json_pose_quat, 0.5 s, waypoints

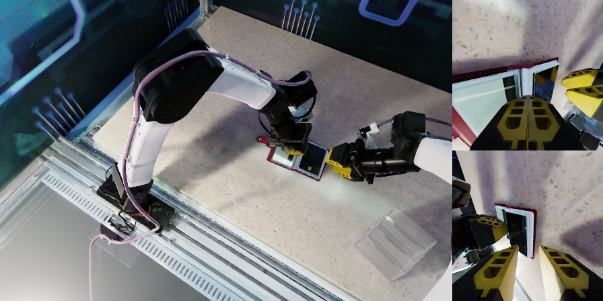R 347 -70 30, -8 70 -71, 6 -71 -70, 33. L 339 17 18, 5 -56 -83, 10 -82 56, 0. Camera -83 -10 705, 41 25 -87, 52 -85 0
{"right": {"position": [0.347, -0.070, 0.030], "rotation": [0.380, -0.924, -0.045, 0.025], "gripper": 0.033}, "left": {"position": [0.339, 0.017, 0.018], "rotation": [0.292, 0.955, 0.058, 0.011], "gripper": 0.000}}

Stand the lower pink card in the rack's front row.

{"right": {"position": [0.346, -0.060, 0.029], "rotation": [0.380, -0.924, -0.045, 0.023], "gripper": 0.034}}
